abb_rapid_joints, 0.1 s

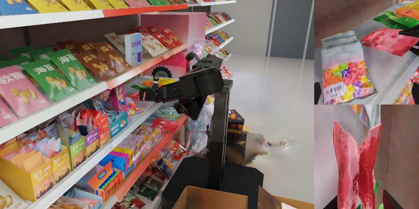R joints -19 -2 59 -129 57 51 70, 333 71 51, 97 21 -11, 11 3 99, 40. L joints 59 -116 -80 132 66 -21 16, 247 307 139, 71 -67 -22, -70 -69 -18, 99. Camera -393 1723 644, 36 -87 -34, -92 -38 0
T_ROB_R: MoveAbsJ [-18.9,-1.6,58.6,-129.4,57.3,51.2,70.4], vmax, fine, tool0;
T_ROB_R: g_MoveTo 39.6;
T_ROB_L: MoveAbsJ [59.2,-116.4,-80.3,132.4,65.8,-21.3,16.2], vmax, fine, tool0;
T_ROB_L: g_MoveTo 99.2;

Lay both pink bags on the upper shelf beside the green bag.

T_ROB_R: g_MoveTo 39.9;
T_ROB_L: g_MoveTo 99.6;
